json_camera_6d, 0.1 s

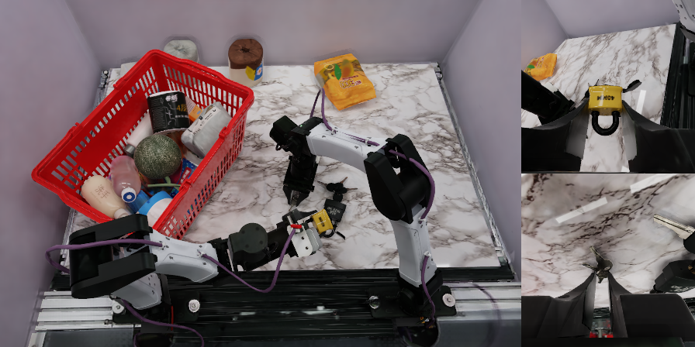R 96 69 1021, 1 53 85, 96 25 -16, 17. L 129 113 837, 90 -36 24, 39 91 -12, 44. Camera 938, 0 -49 -87
{"right": {"position": [0.096, 0.069, 1.021], "rotation": [0.295, -0.814, 0.500, 0.956, 0.248, -0.160], "gripper": 0.017}, "left": {"position": [0.129, 0.113, 0.837], "rotation": [0.176, -0.204, -0.963, 0.392, 0.912, -0.122], "gripper": 0.044}}

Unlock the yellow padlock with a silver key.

{"right": {"position": [0.134, 0.035, 0.970], "rotation": [0.415, -0.761, 0.498, 0.890, 0.454, -0.047], "gripper": 0.000}, "left": {"position": [0.113, 0.108, 0.863], "rotation": [0.272, -0.182, -0.945, 0.427, 0.903, -0.051], "gripper": 0.000}}
